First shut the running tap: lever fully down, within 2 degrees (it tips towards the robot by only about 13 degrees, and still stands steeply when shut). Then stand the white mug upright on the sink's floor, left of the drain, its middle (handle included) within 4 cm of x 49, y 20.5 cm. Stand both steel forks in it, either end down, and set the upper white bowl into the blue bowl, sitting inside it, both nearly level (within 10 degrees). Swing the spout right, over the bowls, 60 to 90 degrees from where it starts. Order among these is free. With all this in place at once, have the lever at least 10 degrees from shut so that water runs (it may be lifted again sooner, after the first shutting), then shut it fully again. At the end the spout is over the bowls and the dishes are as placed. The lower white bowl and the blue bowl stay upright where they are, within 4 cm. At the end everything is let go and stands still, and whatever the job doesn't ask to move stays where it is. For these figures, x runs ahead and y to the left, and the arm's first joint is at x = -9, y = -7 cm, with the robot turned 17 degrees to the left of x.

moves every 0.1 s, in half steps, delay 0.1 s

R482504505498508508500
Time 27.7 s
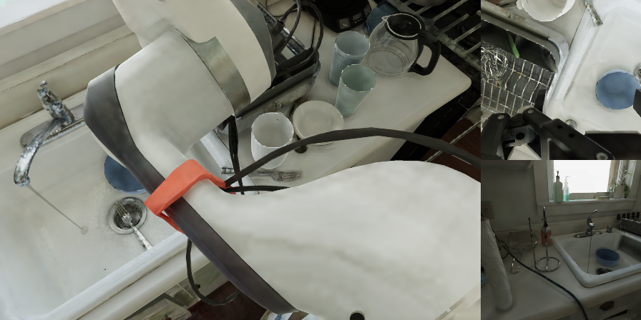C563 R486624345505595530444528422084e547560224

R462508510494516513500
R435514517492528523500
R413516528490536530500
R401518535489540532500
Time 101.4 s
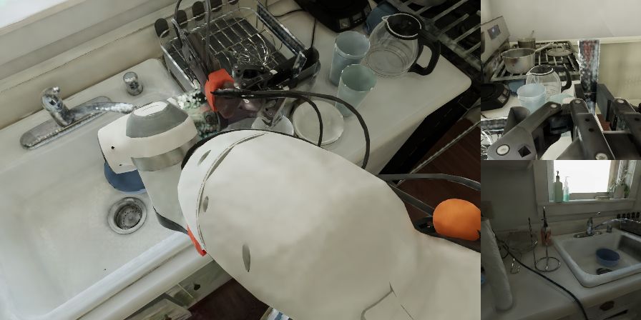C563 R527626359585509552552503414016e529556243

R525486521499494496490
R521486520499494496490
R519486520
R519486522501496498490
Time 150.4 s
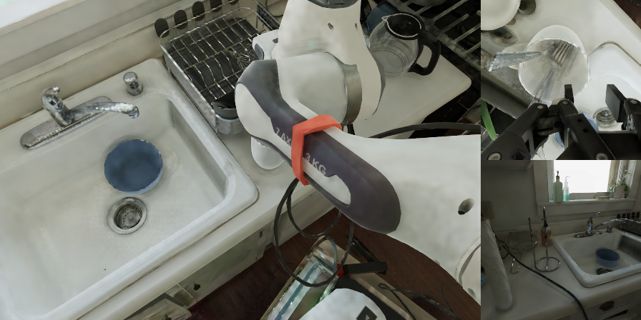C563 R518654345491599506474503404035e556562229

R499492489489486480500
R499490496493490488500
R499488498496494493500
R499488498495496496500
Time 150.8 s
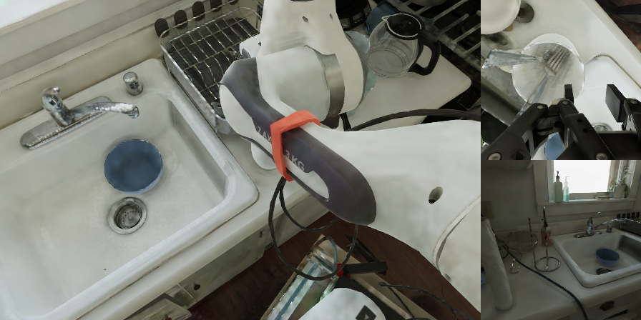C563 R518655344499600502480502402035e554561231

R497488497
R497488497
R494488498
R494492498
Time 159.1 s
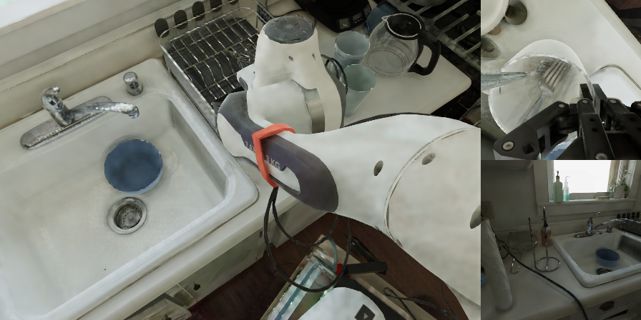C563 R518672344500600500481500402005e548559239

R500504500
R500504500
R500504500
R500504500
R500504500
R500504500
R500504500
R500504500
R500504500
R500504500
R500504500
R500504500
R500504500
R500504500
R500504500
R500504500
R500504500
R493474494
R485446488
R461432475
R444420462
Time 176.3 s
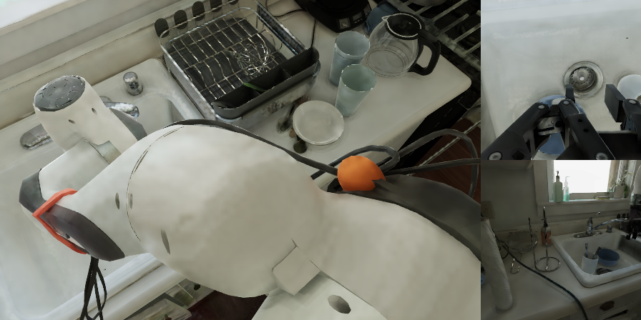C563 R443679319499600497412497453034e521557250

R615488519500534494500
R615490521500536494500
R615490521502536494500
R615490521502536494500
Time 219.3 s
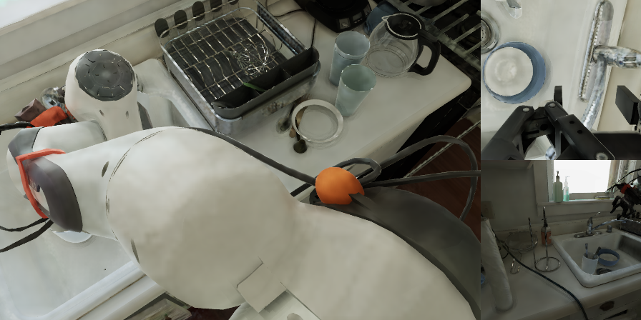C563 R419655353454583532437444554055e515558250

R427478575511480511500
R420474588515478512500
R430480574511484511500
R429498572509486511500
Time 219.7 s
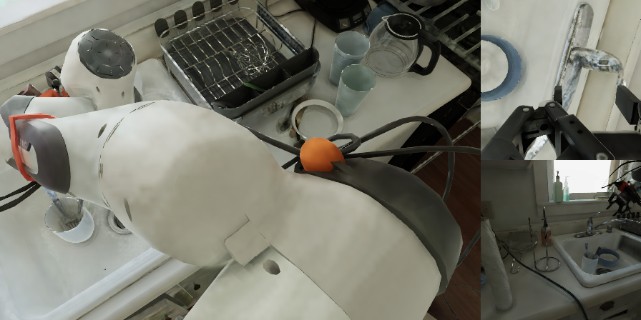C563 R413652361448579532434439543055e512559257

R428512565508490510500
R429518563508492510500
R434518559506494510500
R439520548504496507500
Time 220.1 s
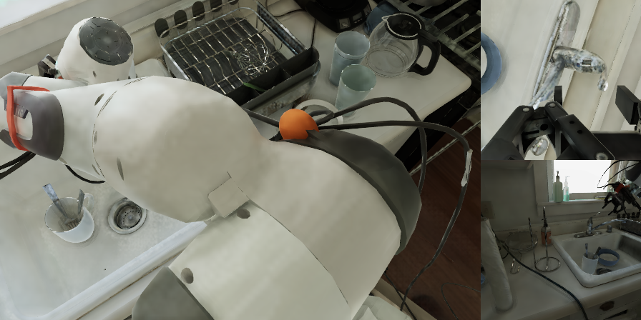C563 R408653366445577531433436538055e509562263

R443520540504498507500
R449518534502500507500
R453518529502502507500
R458516526502502507500
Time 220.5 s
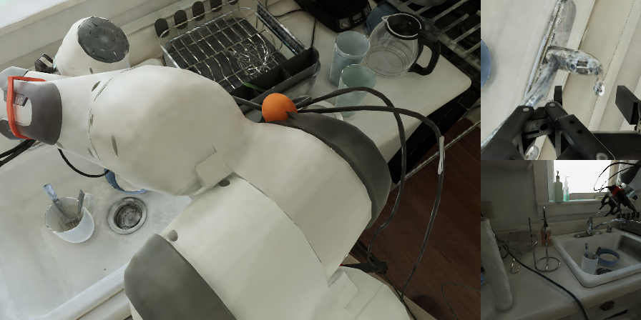C563 R403656370443576531433435536055e506564269

R458516524503502505500
R460516524
R462514525
R466510524
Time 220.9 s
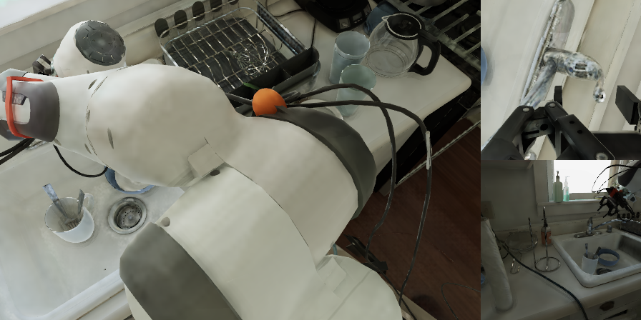C563 R401658371443576531433435536055e505566271

R471508523
R476506520
R478504519
R478504519
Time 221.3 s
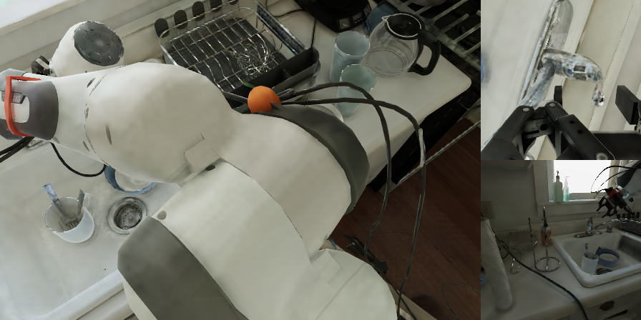C563 R400658372442576531434435536055e504567272

R479504517
R481504516
R488506513
R493502509
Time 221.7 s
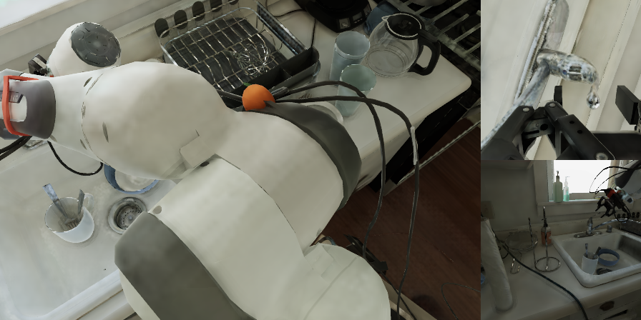C563 R398659373442575532434433536055e503567273

R499500504
hold
R503496497
R503498497
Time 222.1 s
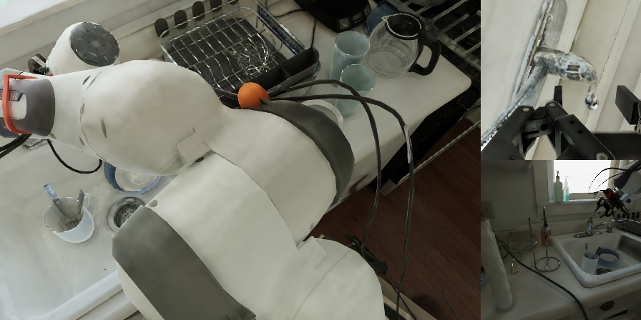C563 R397659374442574532435433535055e502568275

R503498497
R504498495
R504498495
R503498497
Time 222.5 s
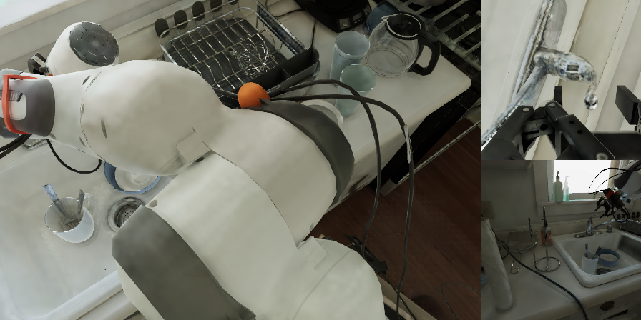C563 R397659374442574532435433536055e502568275

R505498497
R505498497
R505498497
R504500495
R504500495
R504502495
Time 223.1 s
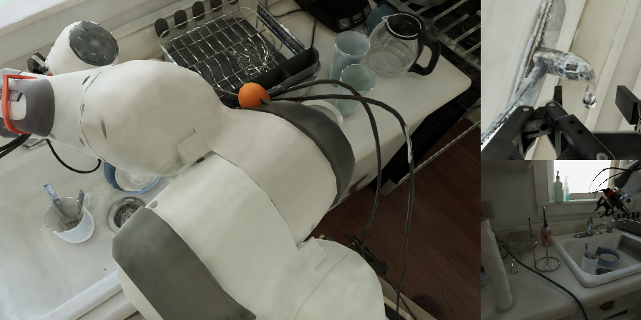C563 R397659374442574533435433536055e502568274

R504502495
R504502495
R503502497
hold
hold
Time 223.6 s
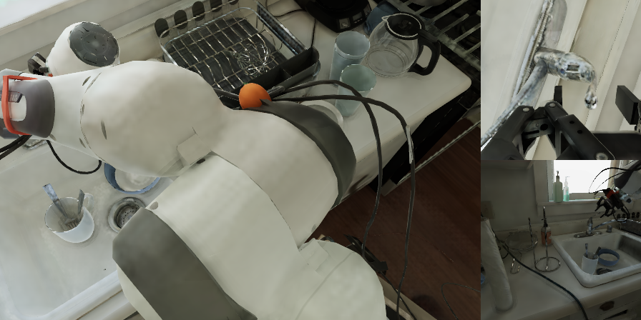C563 R397659374442575533435433536055e502568274

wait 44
R486486506
R473472513
R461466520
R454466523
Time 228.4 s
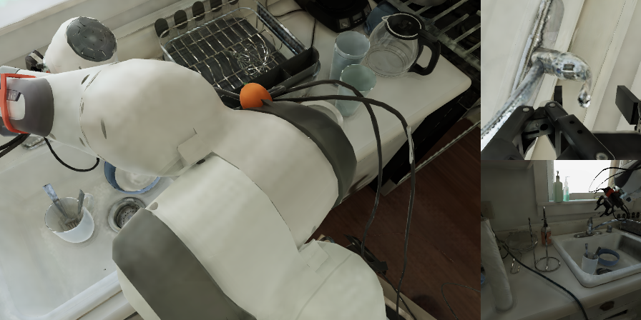C563 R395655375442575532435433536055e502568274

R457478519
R461488520
R464494519
R466498518
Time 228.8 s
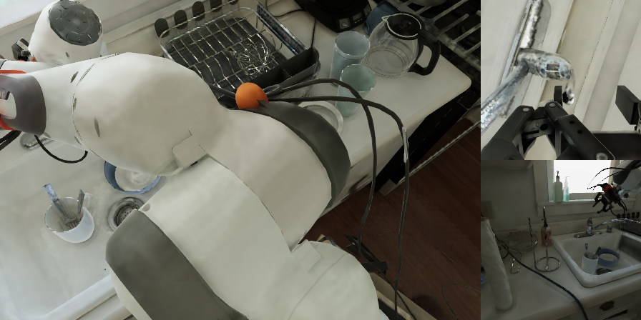C563 R392652376442575532435434537055e501569274

R468498518
R471500515
R476504512
R480506511
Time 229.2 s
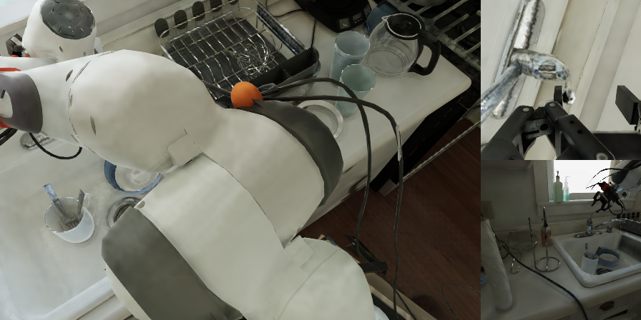C563 R390650378442575532435434537055e500569275

R483508510
R485508508
R485508508
R486506506
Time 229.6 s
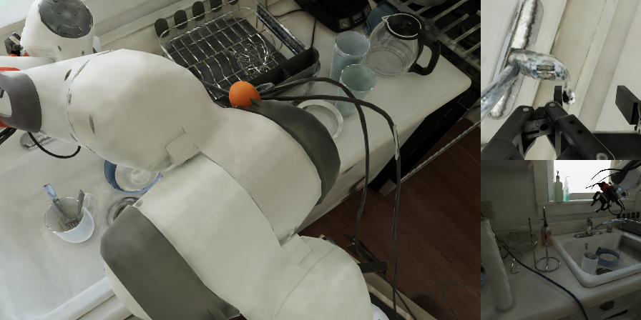C563 R389651378442575532435434536055e499570276

R490504506
R493502504
hold
hold
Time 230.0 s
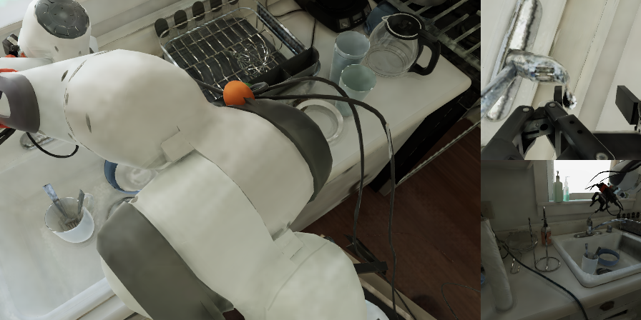C563 R388652379442575532434434536055e498571277

hold
hold
hold
hold
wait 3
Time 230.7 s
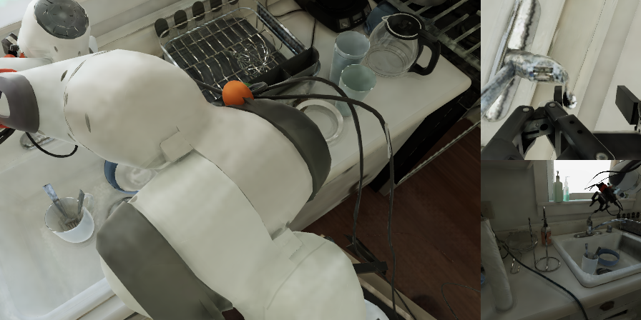C563 R387651379442575532435433536055e498571277

hold
R503500497
R503502497
R503502497
R503502497
R503502497
R503502497
R518516488
R532532480
R545542473
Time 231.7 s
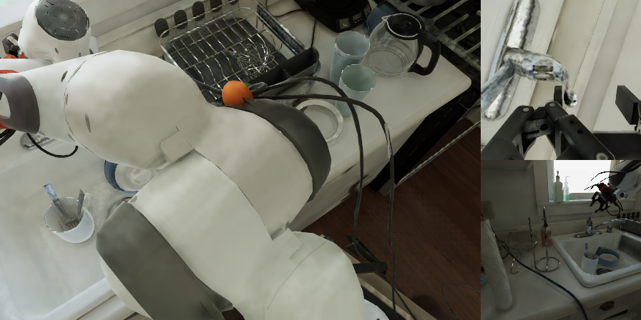C563 R388652379442574533435433536055e498571277

R553544467
R543526470
R541518470
R540512469
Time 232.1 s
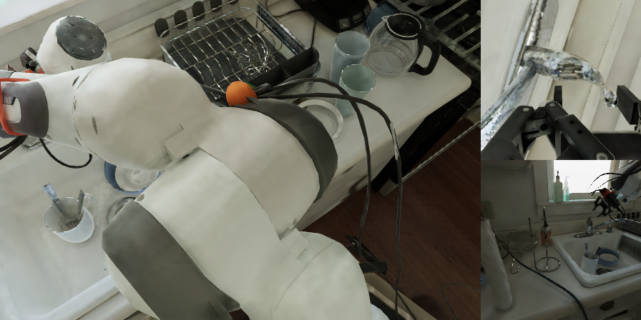C563 R393659377443575534435434537055e500570276

R533508472
R533510472
R530512473
R528512474
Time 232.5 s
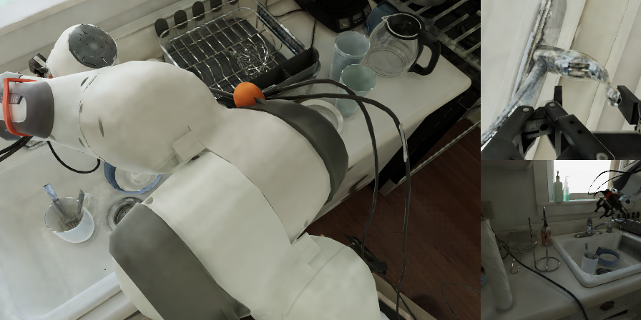C563 R397661375442574534435433537055e502569275

R521510477
R521510477
R518510478
R521510477
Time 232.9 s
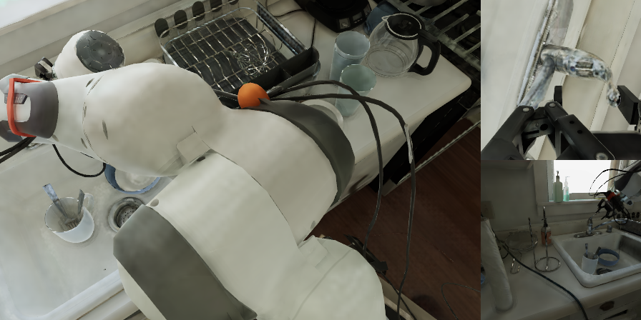C563 R399662374443574534435433537055e503568275

R521512477
R518508480
R515508481
R515508481
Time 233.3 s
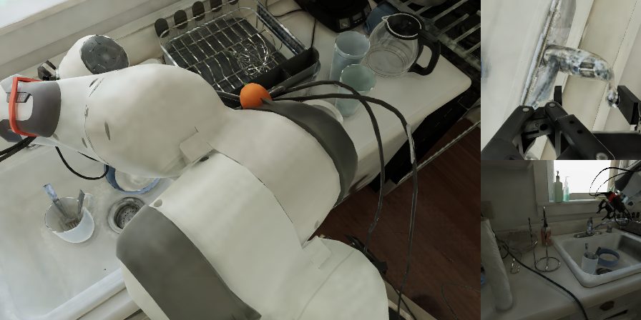C563 R400663373442574534436433536055e503568275

R515508483
R515508483
R515508483
R515508483
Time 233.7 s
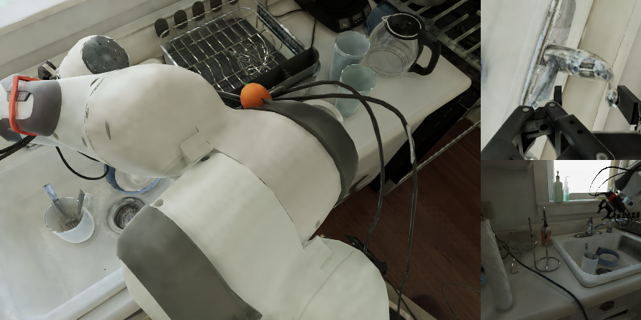C563 R400663373442574534436432536055e503568275

R515508483
R514510485
R512510485
R512510487
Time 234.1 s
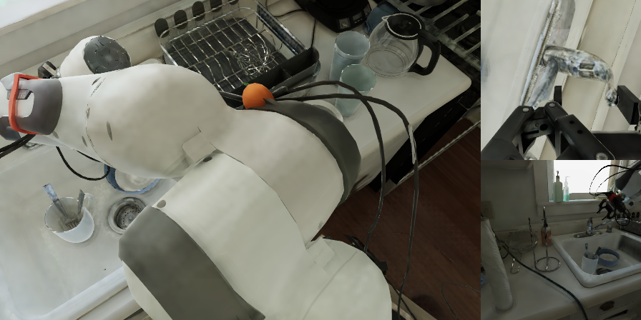C563 R400662373441573534436432535055e504568274

R511512489
R511512489
R511512489
R511512489
R511512489
R511512489
R511512489
R511512491
R511512491
R511512491
R511512491
R511512491
R511512491
R511512491
R511512491
R511512491
R511512491
R511512491
R511512491
R511512491
R511512491
R511512491
R511512491
R511512491
R511512491
R511512491
R511512491
R511512491
R511512491
R511512491
R511512491
R511512491
R511512491
R511512491
R511512491
R511512491
R511512491
R511512491
R511512491
R511512491
R511512491
R511512491
R511512491
R511512491
R511512491
R511512491
R511512491
R511512491
R511512491
R511512491
R511512491
R511512491
R511512491
R511512491
R511512491
R511512491
R511512491
R511512491
R511512491
R511512491
R511512491
R511512491
R511512491
R511512491
R504490495
R496468499
R524436482496498499529
R548406468496500499529
